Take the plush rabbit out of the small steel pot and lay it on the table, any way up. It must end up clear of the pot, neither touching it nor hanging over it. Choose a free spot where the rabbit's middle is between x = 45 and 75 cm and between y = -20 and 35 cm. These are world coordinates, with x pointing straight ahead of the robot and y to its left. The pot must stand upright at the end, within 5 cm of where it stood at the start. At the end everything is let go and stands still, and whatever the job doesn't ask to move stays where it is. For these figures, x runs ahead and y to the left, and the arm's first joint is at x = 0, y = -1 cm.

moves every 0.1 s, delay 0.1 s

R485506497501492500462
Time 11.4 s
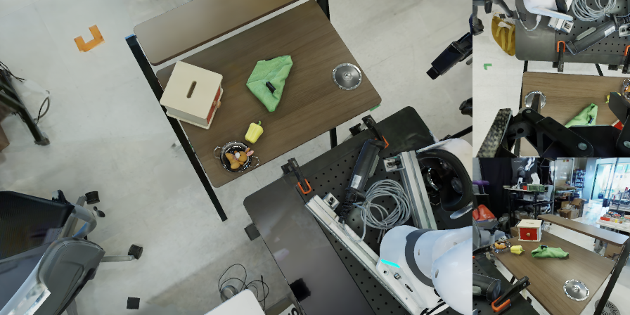C577 R608660338493599488418488445089e625563230

R470512494502484500462
R449521489502477500465
R435528486503474501475
R426533484503472501485
R423536483503472502500
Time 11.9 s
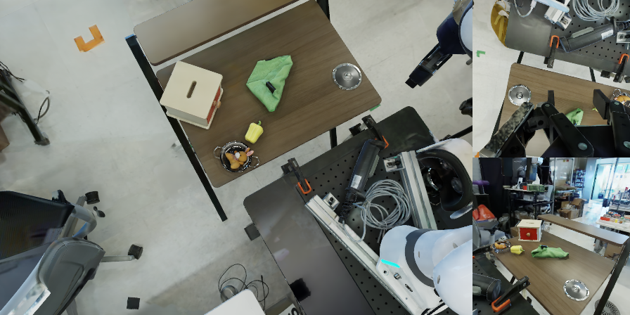C577 R594666335496599489431489428053e625562232

R423539483502472502500
R424540484502472502500
R425542485502473501500
R425543486502473501500
R425545487502473501500
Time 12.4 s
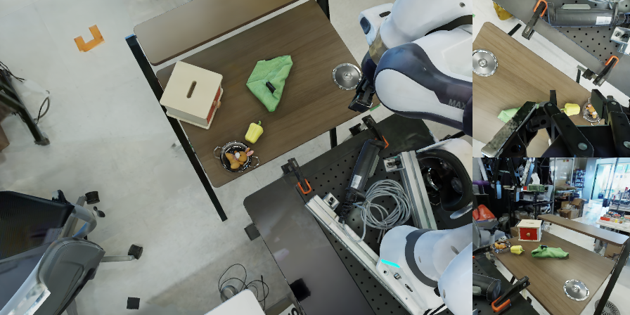C577 R565680328499600492460492409050e619561240

R425547487502472502500
R426549488501472501500
R426549489501472501500
R425551491501473501500
R424553492501473501500
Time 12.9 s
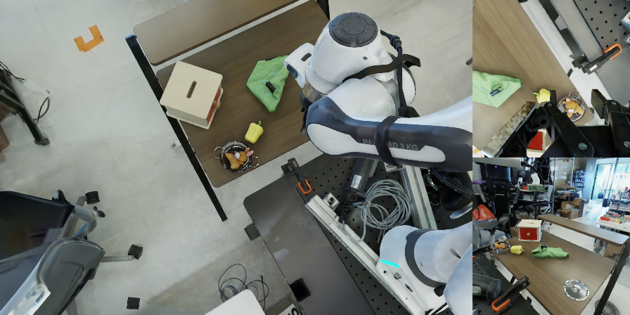C577 R539697321500600495494495400050e603562253

R426556493501473501500
R427559493501473501500
R430563494501473501500
R432565495502472501500
R442564498502472500500
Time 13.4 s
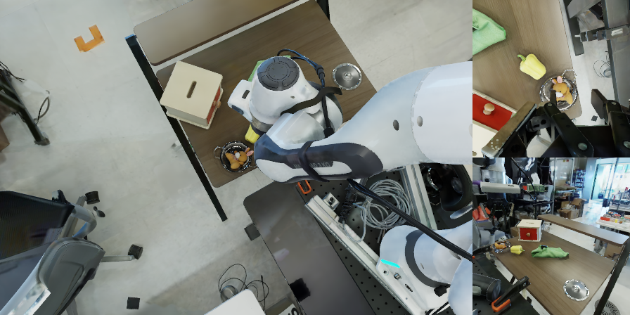C577 R514717315500600497528497404050e582570266

R450561500503471500500
R462551503503479500500
R471542505502487501500
R481526506501493501500
R487513507501496501500
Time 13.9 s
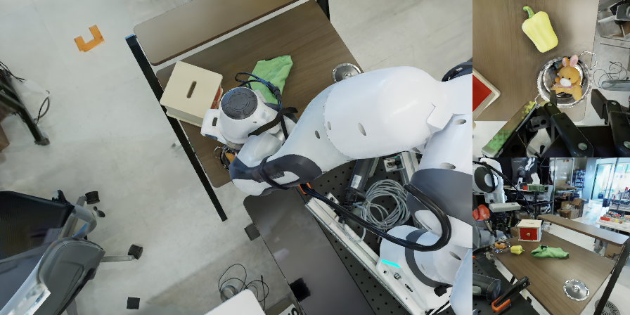C577 R500737313501600499551499414050e565583275

R491503507501497500500
R493498506
R495497505
R497498503
R498499502
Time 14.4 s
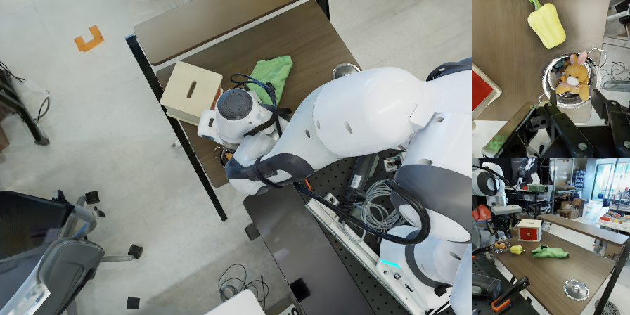C577 R498739314500600499552499415050e563586276

hold
hold
hold
hold
hold
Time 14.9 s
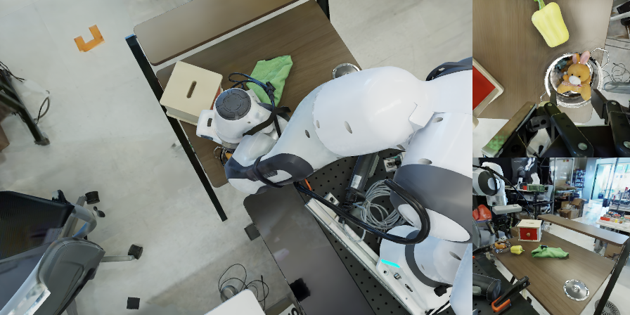C577 R497739314500600500554500416050e563586276

hold
hold
R504504499
R507508497
R509512497
R511515496
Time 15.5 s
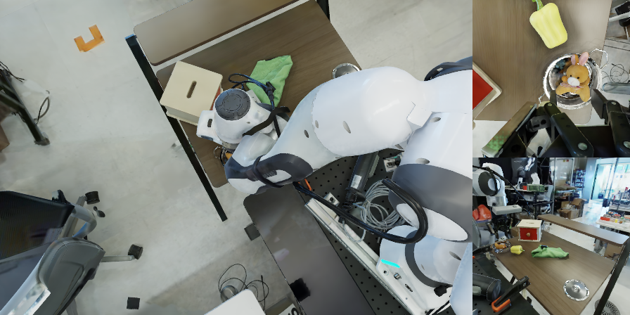C577 R498740314501600499554499416050e562587277

R510515497
R508515498
R506516499502500503500
R504517500502500503500
R503517501
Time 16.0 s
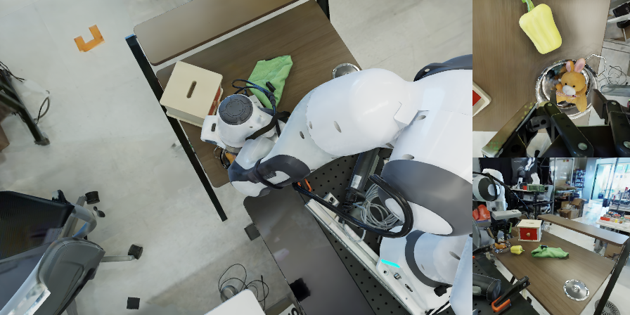C577 R500745312502600498554497416050e560590278

R503516502
R502513503
R500511504
R499510505
R498509506
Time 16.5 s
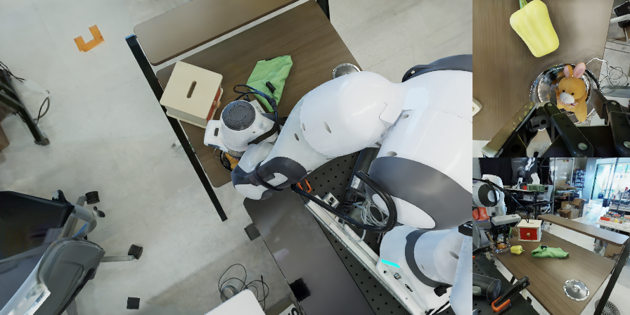C577 R501751311502600498554497416050e558593280

R499508506
R499507506
R499505505
R499504505
R499502505
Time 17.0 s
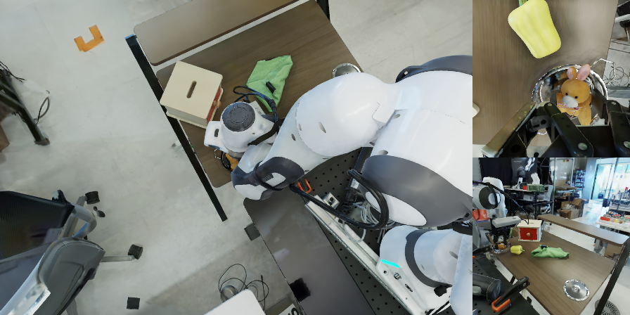C577 R501753312502600498554498416050e557594281

R499501505
R499501505
R499501505
R500501504
R501501502
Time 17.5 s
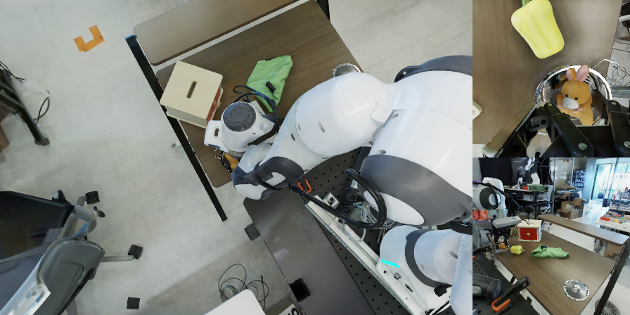C577 R501753313501600499554499416050e557595281

hold
R501499498
R501499498500501500460
R501499498500501499460
R501499498500501499460
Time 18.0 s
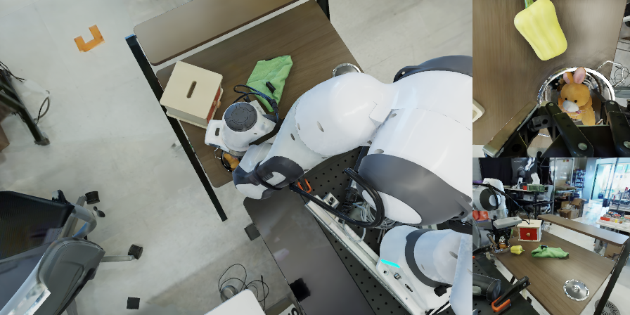C577 R501754313500600500554500416044e557595281

R502499498500501499460
R502499498500501499461
R502498499500501500461
R501498500500500500461
R501498500
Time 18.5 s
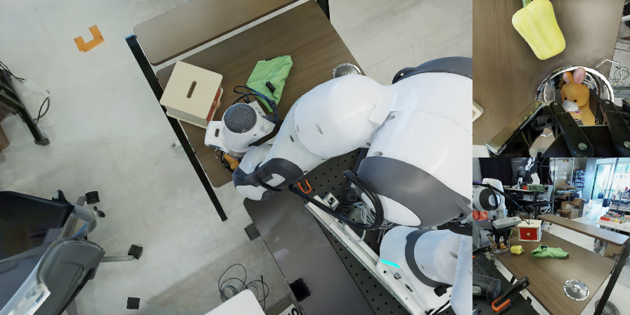C577 R501754313500600500554500416039e557595280

R501498500
R501498500
R501498500
R501497500
R501495500
R500488500
R500481500
R500470500
R502462500
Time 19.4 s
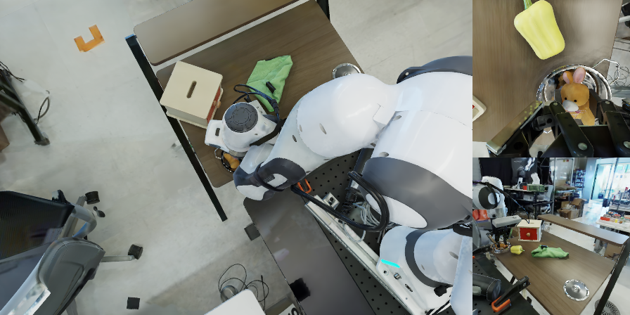C577 R501751313499600501554501416039e558593280

R505459501
R508459501
R512467503
R514476504
R511486502
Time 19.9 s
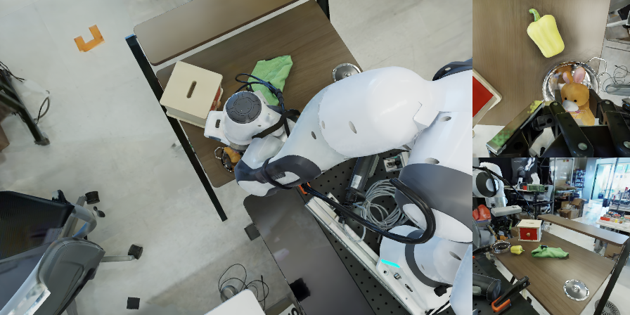C577 R502739315499600502553502415039e564585276

R507493499498498499490
R503497497498498499490
R501499496498498499490
R500499497498498499490
R499498497498498499490
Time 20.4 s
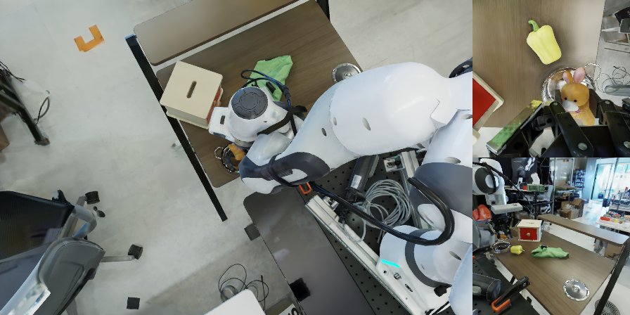C577 R504736316500600502552502415039e567583276

R498498499
R498498500
R498499502
R498500502
R498501501
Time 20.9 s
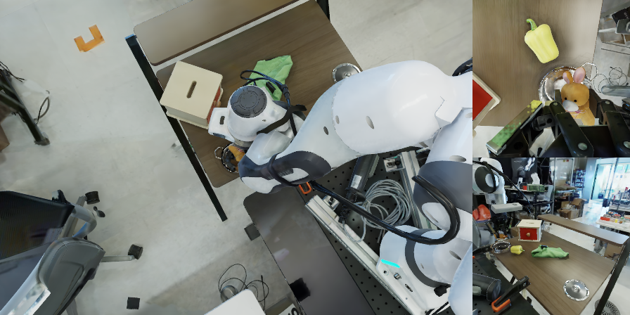C577 R505736315501600500554500416039e567582276

R498501500
R498502500
R499502500
R499502500
R499502500
R499502500
R499502500
R499502500
R499502500
R499502500
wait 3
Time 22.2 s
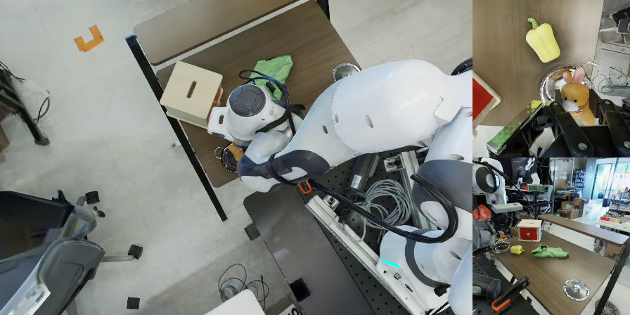C577 R504736315501600500554500416039e567582276

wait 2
R512498508
R524497516
R542495528
R557493537
R568492542
R572490543
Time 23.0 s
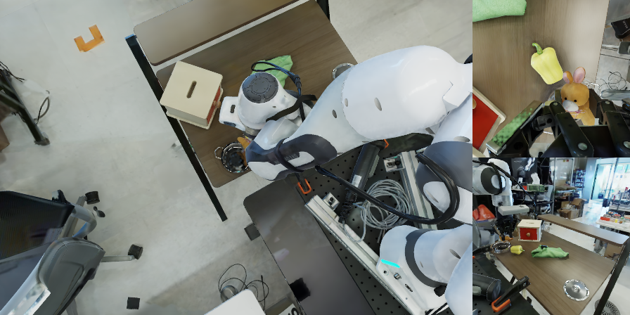C577 R514737324502600499553498415039e571582280

R573491542
R572493541501499502490
R569500539501499502490
R567506538502499502490
R557517533502498502490
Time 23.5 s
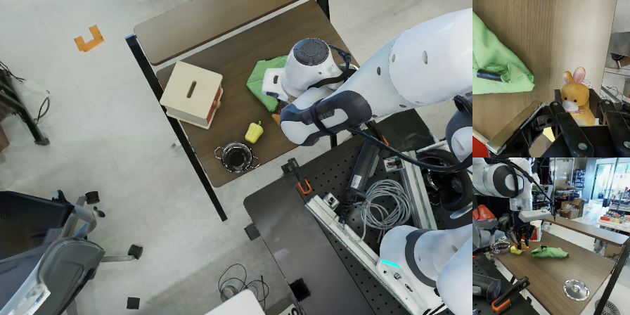C577 R540737341502600498552497415039e582581288

R549526528502498502490
R533535519502498502490
R522540514
R510537510
R503533508
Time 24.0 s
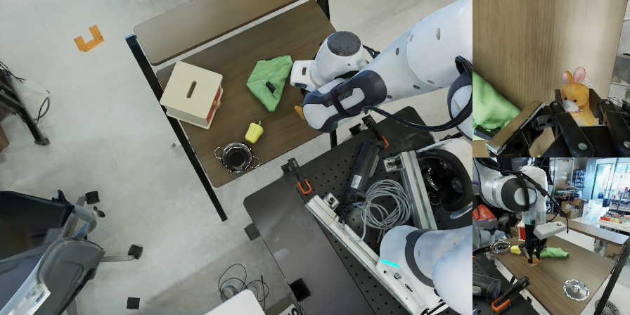C577 R556746350501600498552498415039e587586296

R500523507
R500515507
R501507506
R501503506
R502500505
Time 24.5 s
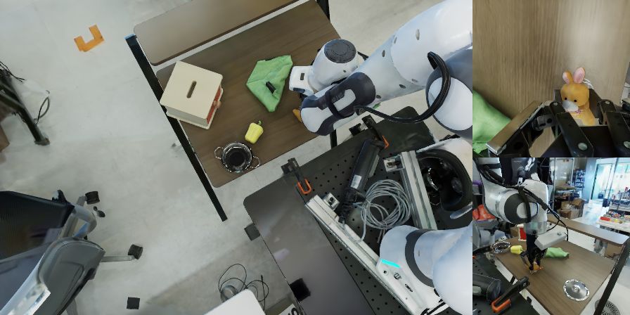C577 R556754350501600498552498415039e585592301

R502500505
R502500504
R502500504
R503500503
R503500501
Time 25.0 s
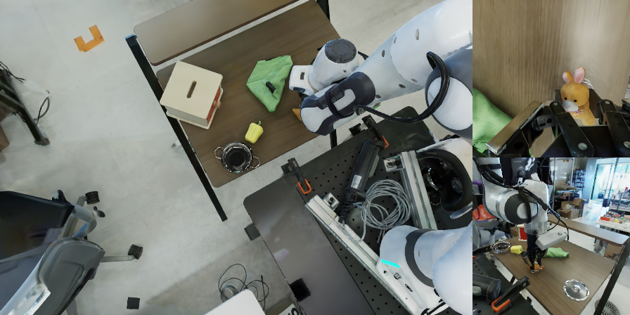C577 R556754351500600499553499415039e585592301

R502500500
R501500498
R501499498
R500499498
hold
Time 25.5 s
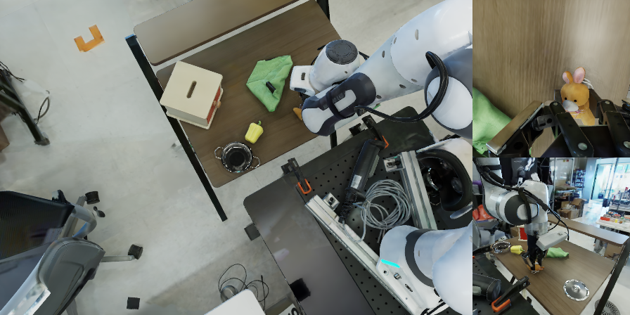C577 R557754352500600500554500416039e585592301

hold
hold
hold
hold
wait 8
R501499499500500500525
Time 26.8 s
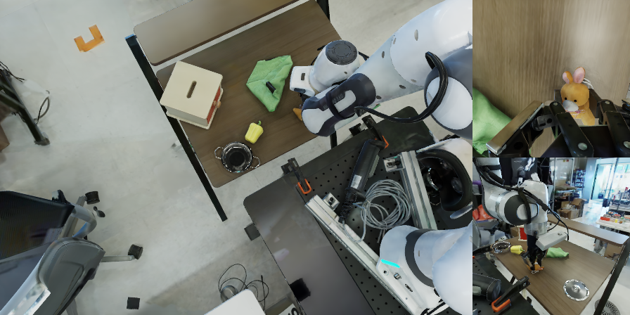C577 R557754352500600500554500416039e585592301

R501499499500500500525
R501499499500500500525
R500500500500500500518
R500500500500500500508
hold
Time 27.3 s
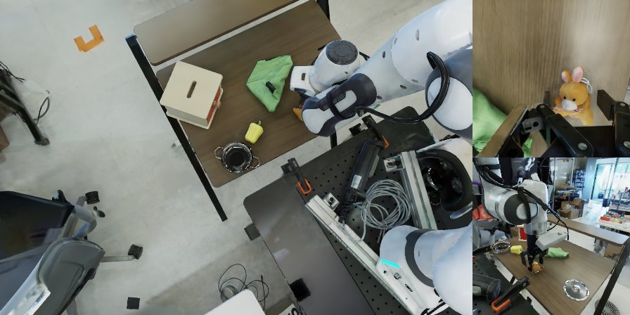C577 R557754351500600500554500416064e585592301

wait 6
R500493500
R500485500
R500468500499500500525
R501453499499500500525
R501439497498500500522
R501431495498500500512
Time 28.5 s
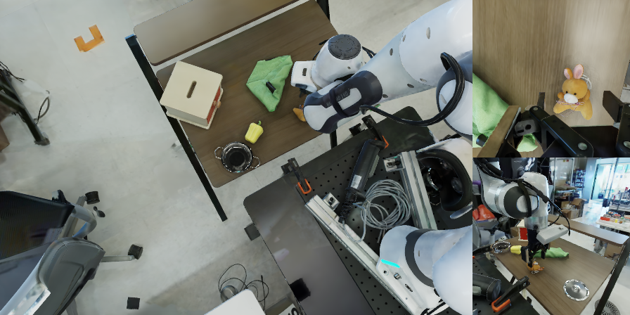C577 R557747353500600501554501416082e587587297

R501434493
R502441491
R502462491
R502480491
R501493492
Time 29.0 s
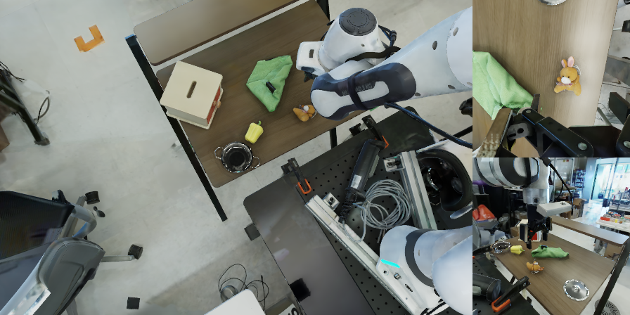C577 R557726353501600502554502416089e593575285

R500500493497500501500
R499501495497500501500
R498500496
R498500497
R498499499
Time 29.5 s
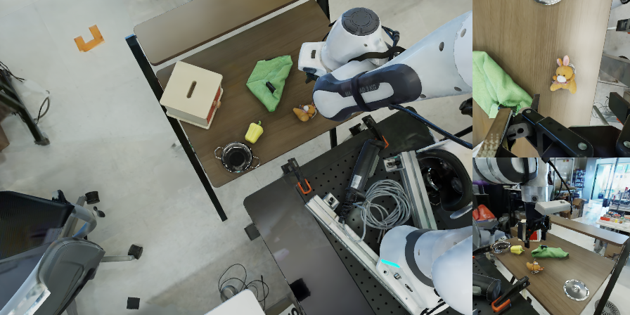C577 R557725352501600501554500416089e594574283

R498499500
R498499501
R499499502
R499499502
R500499502
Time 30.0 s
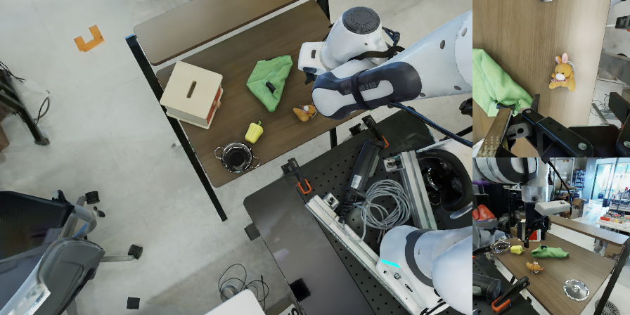C577 R557725351500600500554500416089e594574284

hold
hold
hold
hold
hold
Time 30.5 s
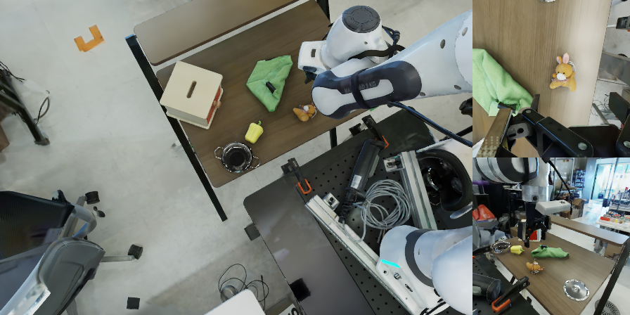C577 R557725351500600500554500416089e594574284

hold
hold
hold
hold
hold
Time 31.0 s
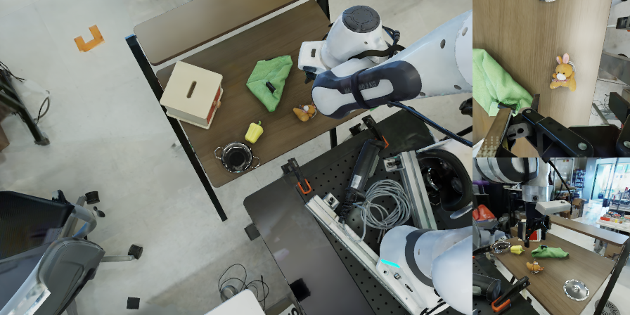C577 R557725351500600500554500416089e595574284

hold
hold
hold
hold
hold
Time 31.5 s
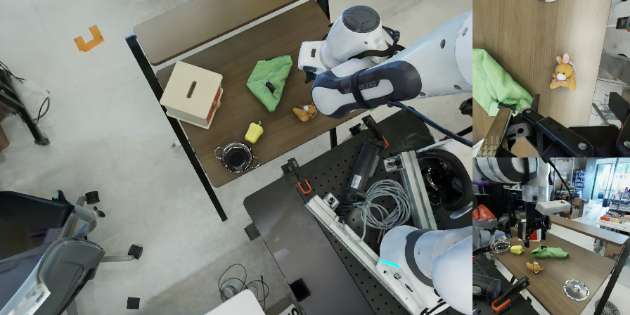C577 R557725351500600500554500416089e595574284

done
